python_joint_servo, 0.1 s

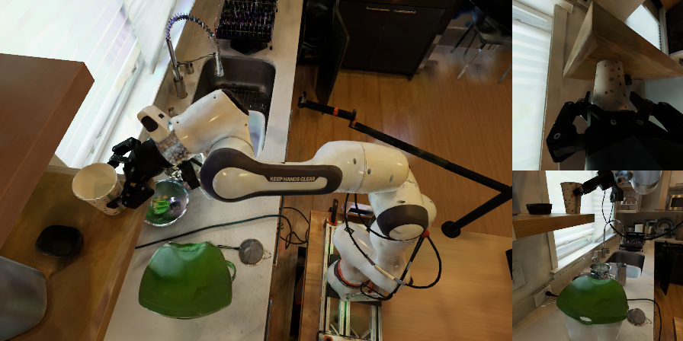R joints 55 -14 -47 -93 25 142 -41, 673 80 596, 76 47 -44, -53 85 -1, 85. Camera 303 321 1197, 9 -49 -86, -98 -18 0
arm.servo_j([0.961, -0.253, -0.813, -1.630, 0.442, 2.473, -0.720])
arm.gripper.move(0.085)

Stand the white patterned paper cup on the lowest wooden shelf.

arm.servo_j([0.938, -0.304, -0.781, -1.679, 0.393, 2.489, -0.695])
